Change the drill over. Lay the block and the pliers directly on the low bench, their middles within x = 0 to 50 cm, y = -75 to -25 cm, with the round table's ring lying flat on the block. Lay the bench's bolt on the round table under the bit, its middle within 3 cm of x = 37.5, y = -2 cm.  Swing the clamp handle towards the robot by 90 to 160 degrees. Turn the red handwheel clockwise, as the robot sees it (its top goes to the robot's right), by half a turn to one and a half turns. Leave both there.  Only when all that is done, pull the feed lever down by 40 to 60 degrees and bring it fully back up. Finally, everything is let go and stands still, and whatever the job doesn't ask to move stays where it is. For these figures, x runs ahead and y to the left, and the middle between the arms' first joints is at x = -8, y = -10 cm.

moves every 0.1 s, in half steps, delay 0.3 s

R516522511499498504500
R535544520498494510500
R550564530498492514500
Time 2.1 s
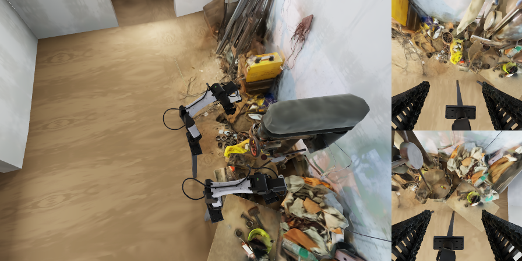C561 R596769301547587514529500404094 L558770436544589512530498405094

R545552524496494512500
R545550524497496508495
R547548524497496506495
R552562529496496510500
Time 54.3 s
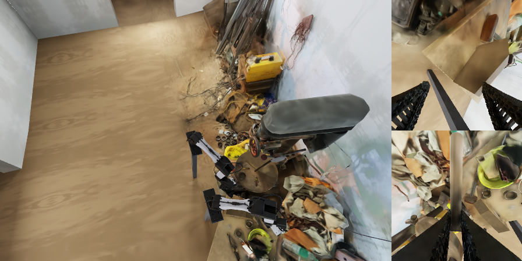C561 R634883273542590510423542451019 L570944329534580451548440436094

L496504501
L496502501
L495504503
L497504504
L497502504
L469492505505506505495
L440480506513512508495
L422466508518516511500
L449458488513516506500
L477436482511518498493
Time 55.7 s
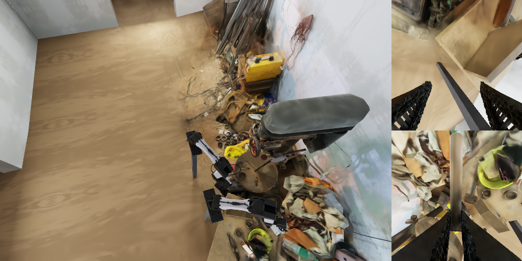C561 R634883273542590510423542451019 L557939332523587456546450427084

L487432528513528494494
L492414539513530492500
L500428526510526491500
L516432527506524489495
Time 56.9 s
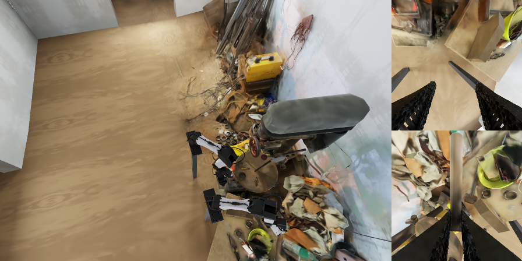C561 R634883273542590510423542451019 L554911349518590461520457412070

R471498552501498496490 L539436533496528473495
R460494572501500494490 L542428543497530471500
R482480562500498490490 L541438533496524475500
R507458556499500480490 L544438531496526473495
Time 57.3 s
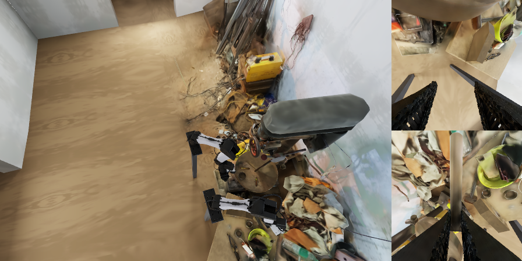C561 R630885275541591511423541452019 L559903356522588458509456411065

R523444548499504471490 L539438535497530471495
R517440559497504469490 L539432547497532469500
R518450550498502473490 L532444540498526475500
R514456553500502476490 L530444539500526474500
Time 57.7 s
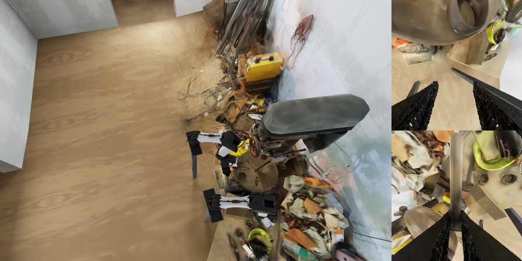C561 R620888287537592514422539451019 L565896363528585455498454411061

R512456553500504476490 L523446542502528474500
R502454563500504474490 L526440553503530472500
R511456555500504476490 L521450544502524478500
R515456555502504474490 L516452541502524478493
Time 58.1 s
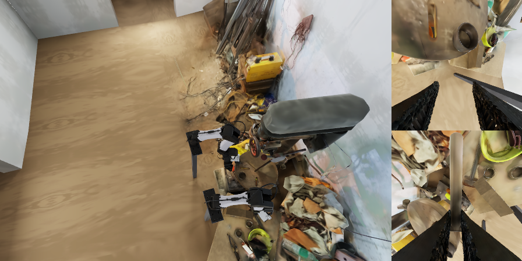C561 R615887296540590515424542450019 L571889372535581452486454412061

R517454556503506472490 L513450543502526474493
R507454568503506472490 L516442551503528470500
R513456559502504474490 L513450543502522476500
R515456559504504474490 L514448541504522474500
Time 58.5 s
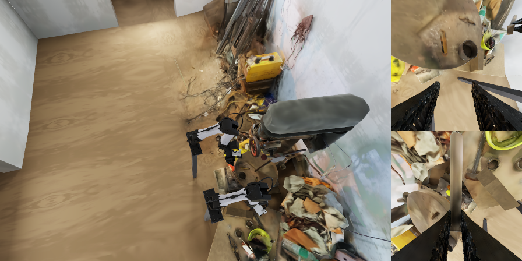C561 R610886306543589517426545450019 L576882381540577451475458413055

R519456560506506473490 L512448540505522472500
R509458570506506473490 L514440551505522468500
R510462560506506475490 L511448542504518474500
R510464560508506475490 L508448538505518472493
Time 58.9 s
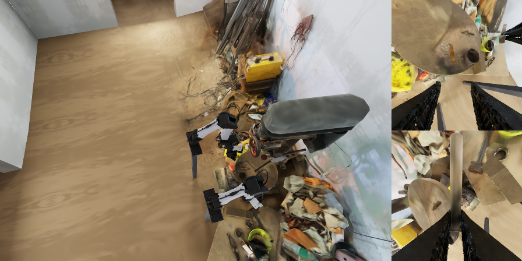C561 R606885317545587519429548448019 L580876390547572450465463414055

R510468560510508475490 L508446536505520470493
R505474572510506475490 L513440545505520466500
R503478559509504479490 L512446538505516470500
R503486559511506482490 L513444534507516469500
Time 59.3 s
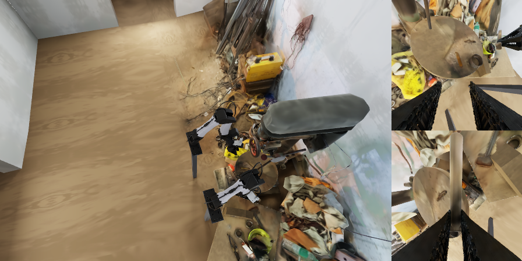C561 R603883328550584522433554449019 L583870399555567450457471414049

R506490560511508484490 L517440535507516467500
R506492574511508482490 L521432546508514463500
R513488567511504482490 L518440539507512469500
R525484573514506478490 L519438535509512467500
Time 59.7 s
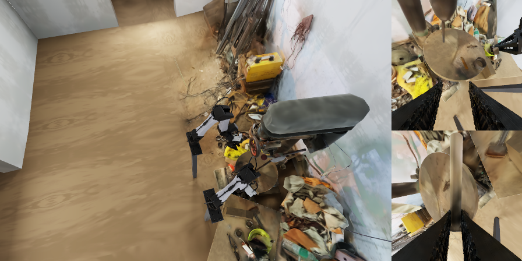C561 R600883338553580527436559450019 L585865407561561450452479415049

R529484574514508478490 L519434533510512465500
R529488586514508478490 L521428544512512461500
R523486571513506482490 L520434540510510465500
R525484571513508482490 L522430538512510463500
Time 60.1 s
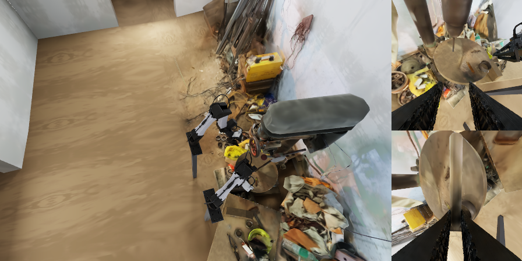C561 R598884350555578531439563451019 L587859414568555451448489415049

R527486571511512482490 L521426534514512462500
R529488584511512480490 L523418542517512456500
R519488568509510483490 L524424536515510460500
R518492562507512485490 L523424534517510460500
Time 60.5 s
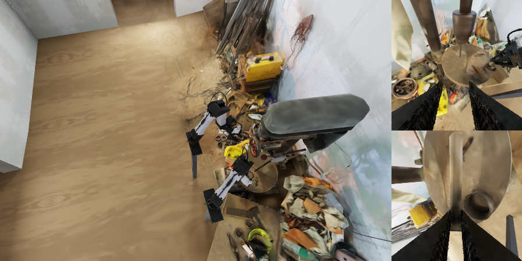C561 R599885362558573536442568454019 L589854421573549453447497415049

R521500558503514484490 L519420531517512458500
R523504573503516484490 L520412540520512455500
R517498559503512484490 L519420533519510460500
R519498558503514484490 L518420529519512459500
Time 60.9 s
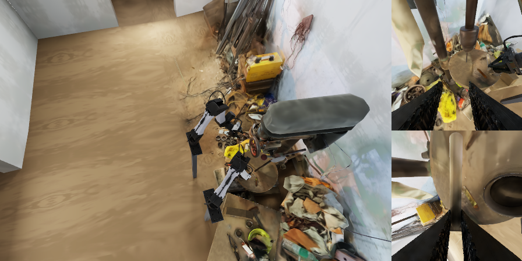C561 R600885375562568539445573459019 L591848426579541454446508416049

R525504557501516484490 L514418525521512459500
R529512570501518482490 L515410531522512455500
R522504550501516484490 L512422526520510463500
R525510547498516486490 L512414524523514457500
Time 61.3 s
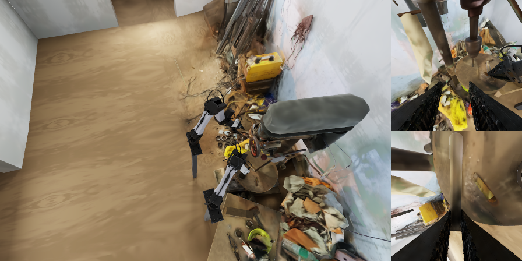C561 R601887387565565540448576461019 L593841432583532454447520418049

R531518546496518487490 L511406522528516454500
R534518540496518487490 L509414518525516457500
R533520536493516491490 L508408513530518454500
R532522528489516494490 L507404507532522451500
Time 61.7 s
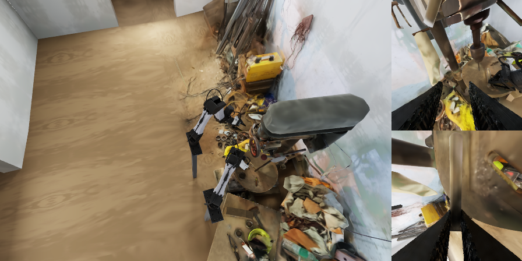C561 R603890397569562538450579464019 L594834436585522453448533421049

R529514519491514494490 L505416505527518458500
R529512511490514496490 L504418501529518460500
R526510502488514498490 L501426494528518462500
R530510505488514498490 L501428492528518464500
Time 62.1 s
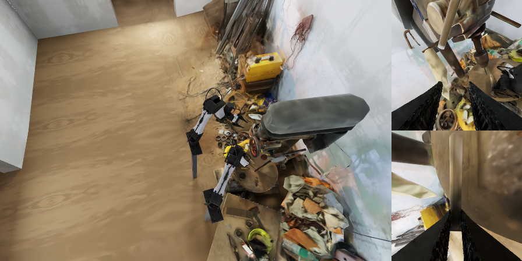C561 R607895405570562535448578465019 L596825438585512448450549429049

R527504498490512496490 L499438494523514469500
R520498491493510495490 L499444492523512473500
R516496488493510493490 L500448490520512475500
R516494490495510491490 L502448488520512477500
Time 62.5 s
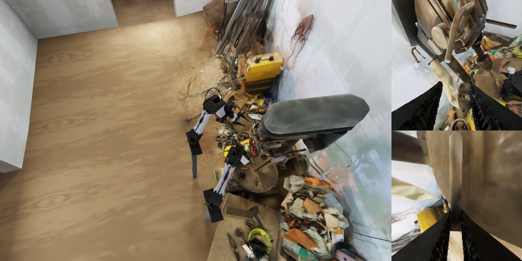C561 R609897407569565532445575463019 L597819437582506443452561437049

R515492492495508491490 L502448490520510477500
R518492491495508491490 L502450490520510477500
R516492490495508491490 L502450486520510477500
R513492492497508491490 L502454486520510479500
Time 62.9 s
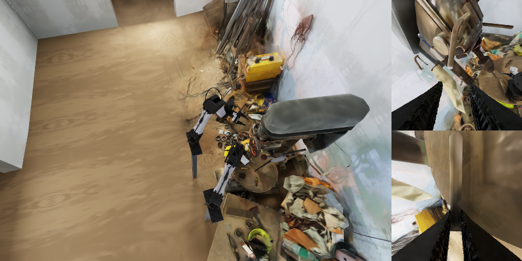C561 R608898407568566531445574462019 L596816437580504441454567442049

R510496491497506493490 L502460488515508482500
R503500494 L502464490512506486500
L501468492510504489500
R499500504 L501470492510504491500
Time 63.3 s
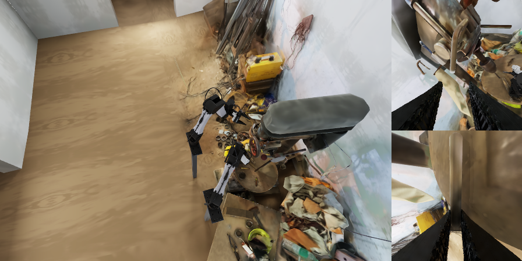C561 R610897406572564527446576463019 L597814436579502438456572446049

R499500506 L501470492510504491500
R497500506 L501476494507504493500
R497500506 L501492496
R497500504 L500504498
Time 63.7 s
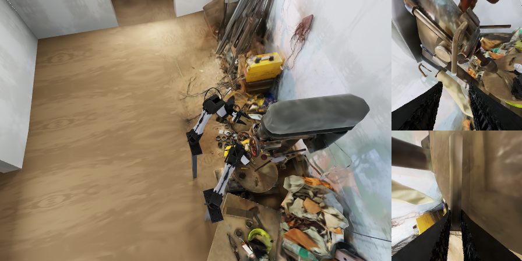C561 R611897405573564526446576463019 L597811435578501437459576450049

R499500504 L500506500
R499500504 L500504500
R497500504
R497500506
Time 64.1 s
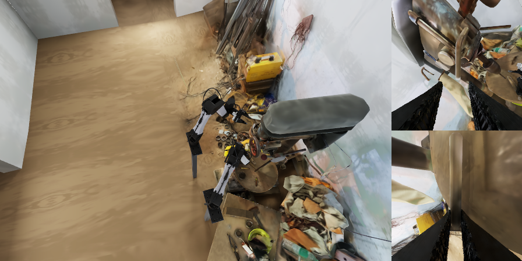C561 R611897405573564526446576463019 L597809435577501437459578452049

R497500504
R499500504
R499500504
R499500504
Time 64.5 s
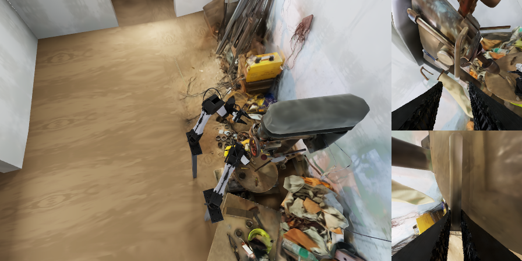C561 R611897405572564526446576463019 L597810435577501437459577451049

hold
hold
hold
hold
hold
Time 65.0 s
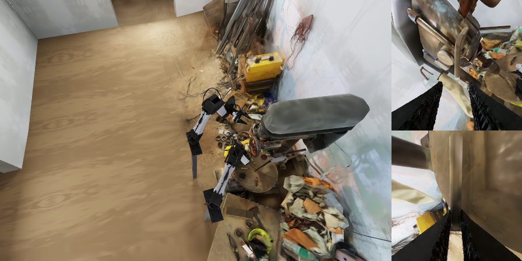C561 R610897406572564527446576463019 L597810435577501437459577451049

R500498500500500500517 L516502486
R500496500498500500517 L533502473
R500496500498500500515 L549502461500498500495
R497502493 L557506463498494502495
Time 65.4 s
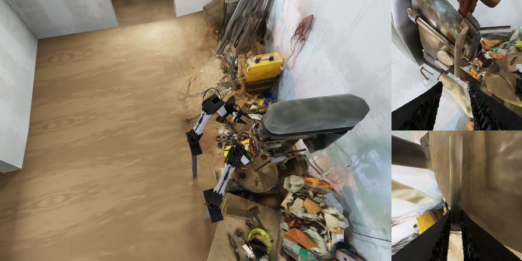C561 R610897406572564527446576463020 L597810435577501436459577451049

R474486488488496498500 L557512473497490504494
R452466484483490495500 L556518481495488503500
R451460480481490495500 L546522491495488505500
R442438482479486494500 L532524503495488505490
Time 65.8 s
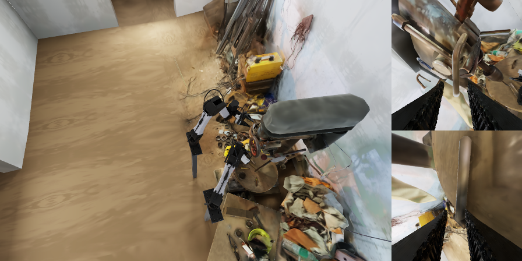C561 R611896407572563529447577464035 L603807425573501432458579455043

R442422482479484494500 L518518513495488505495
R437422465475484494500 L514518516495488505490
R453442468478488496500 L512518514495490505490
R456462448474488500500 L512518514495490505490
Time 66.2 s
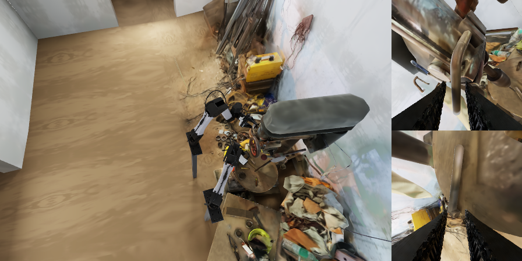C561 R602892404571565528451573453035 L607808422574501433458579455033

R455476426469486505500 L510518514495490505490
R446478406462484510500 L508516511497492504490
R456478432470486509500 L505510507498494502491
R460482435474484512508 L503504505500498500493
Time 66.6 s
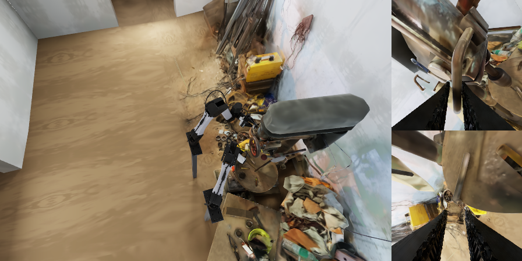C561 R596885399570566527456570443035 L608809423576501435458578453020

R460494423473484516508 L502502502500500500494
R456504398468482521500 L502502502500500500495
R465502417475486518500 L500502502500500500495
R471504416477486518508 L496506501496498510505
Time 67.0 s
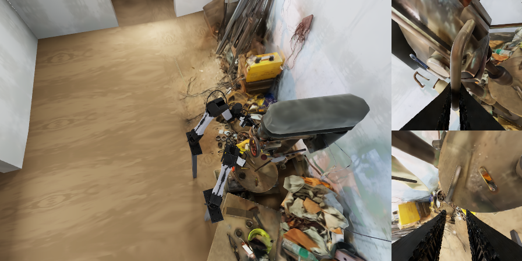C561 R591881389566571524458562433042 L609810424577501436459577452013

R474508409476486520508 L492510501491498519500
R473512394474486524500 L486514498488498526500
R477506417479488519500 L486512498488500526500
R477506419481488519508 L483516495484498534500
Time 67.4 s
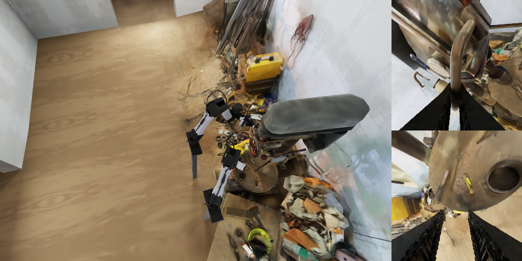C561 R588882378560578520459551425050 L609810424577501436459577452013

R475510415480486521508 L479516494482498538500
R474516398478486525500 L475518494479496543500
R479512418483488519500 L477516494479496539500
R478512421485488520508 L473516494477494541500
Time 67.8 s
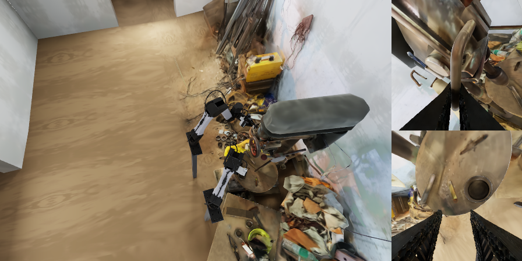C561 R587884366553583516459541419057 L608811424576505436453573450013

R479512420486486522508 L471514493477494541500
R478514409486484524500 L469514493476494545500
R482508426489488520500 L471512493479494539500
R479512430489486520508 L469508493479494539500
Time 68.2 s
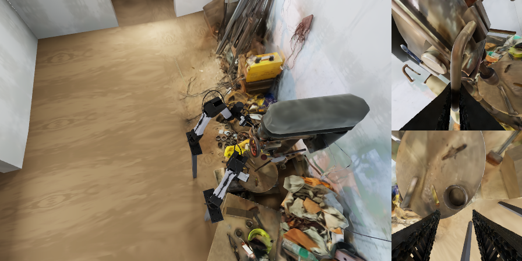C561 R586887354545589510460531414065 L606812423576511436445564446013

R479514428489484520508 L469506493479492541500
R476522411486484524500 L465506492477492543500
R474520423489488520500 L469504493480494535500
R470528424488486522508 L469502493480494537500
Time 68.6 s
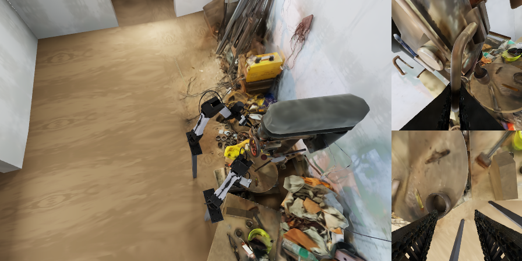C561 R588890343538592508461524411072 L604813423576518437439552441013

R467538420488484526508 L466500495479492539500
R463550405485484530500 L462498494479490543500
R457544416485486528500 L466498495480492537500
R455546426489484529508 L466494495480490537500
